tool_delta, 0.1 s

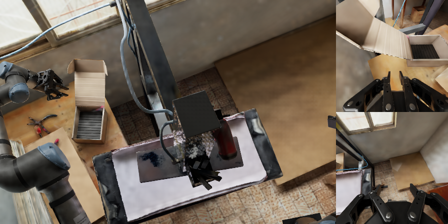R 571 1025 340, -6 88 47, 99 -2 17, 88. L -499 1485 617, 59 81 1, -2 3 -100, 30. Camera 1587, 0 95 33, 100 0 0

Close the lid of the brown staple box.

L503498510500500500470
